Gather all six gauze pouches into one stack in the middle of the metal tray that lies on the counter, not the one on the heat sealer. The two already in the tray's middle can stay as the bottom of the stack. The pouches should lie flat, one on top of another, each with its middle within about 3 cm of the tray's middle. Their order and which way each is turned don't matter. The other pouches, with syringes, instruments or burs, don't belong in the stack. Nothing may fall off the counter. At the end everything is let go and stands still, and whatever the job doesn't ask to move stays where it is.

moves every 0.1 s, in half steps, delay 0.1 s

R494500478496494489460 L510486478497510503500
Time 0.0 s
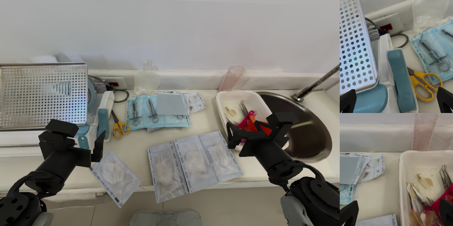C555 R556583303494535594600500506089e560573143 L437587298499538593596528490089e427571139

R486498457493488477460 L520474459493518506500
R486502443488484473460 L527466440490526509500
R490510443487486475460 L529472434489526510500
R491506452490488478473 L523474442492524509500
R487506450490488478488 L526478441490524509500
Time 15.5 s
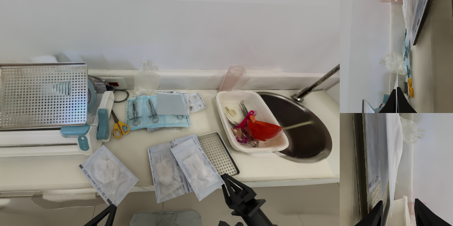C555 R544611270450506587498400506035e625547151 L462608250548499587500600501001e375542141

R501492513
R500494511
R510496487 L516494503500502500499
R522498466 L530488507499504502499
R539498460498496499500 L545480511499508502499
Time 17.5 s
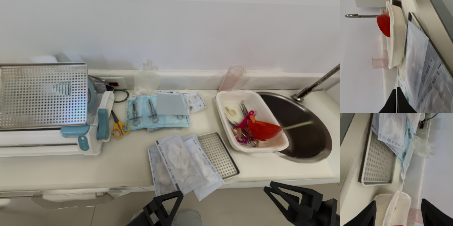C555 R568598260431533564476406523049e659493186 L509601257581515556487599492001e385560160

R517448505490484487500e501384597 L554514511495520507499
R514460508496490489500e500416565 L549506517498516504499
R509472510499494493500e498450534 L532504516499512502499
R504488506 L524508510499508502499
R498496504 L510504507499504502540
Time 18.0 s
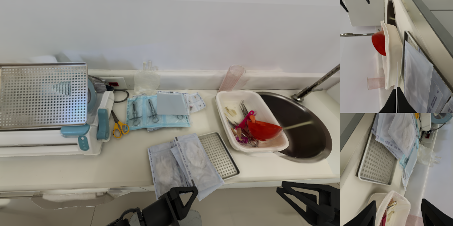C555 R571591260428541556467409525049e660476201 L520604260588520544482598492001e390566168

L505504502497502501540
L500504500498500499540
L501504498500500500532
L500504500500500500519
L500502500500500500509
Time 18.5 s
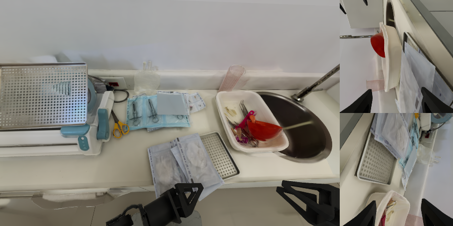C555 R571590260428541556468409525049e660476201 L521604260588521542481598492057e391567170

hold
hold
hold
L473502486
L446500474
L451506476
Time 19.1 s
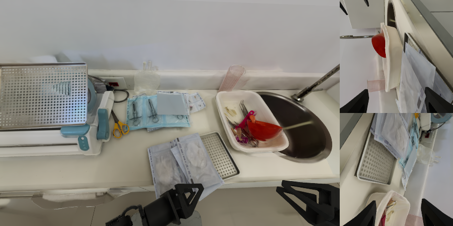C555 R571590260428541556468409525049e660476201 L519604259589519542482598492061e390565169

L453502482498500504500
L457488483498500504500
L439480484498500504460
L421490485497500507460
L433498484497500507465
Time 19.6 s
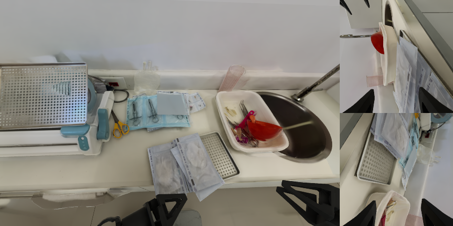C555 R571590260428541556468409526049e660476201 L505603253588523541479597490028e378556166

L435500484497502507486
L433498488
L434498491499500506500
L453504492499500506500
L467500490
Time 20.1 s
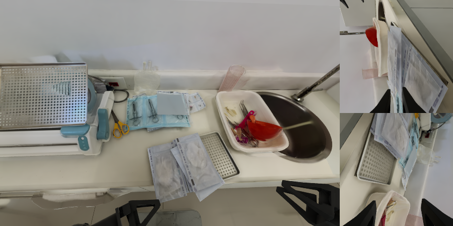C555 R571590260428541556468409526049e660476201 L492603251587528541475596489013e367545165

L470500493499500502500
L467500494
L469502497498500504500
L476500496
L482498496
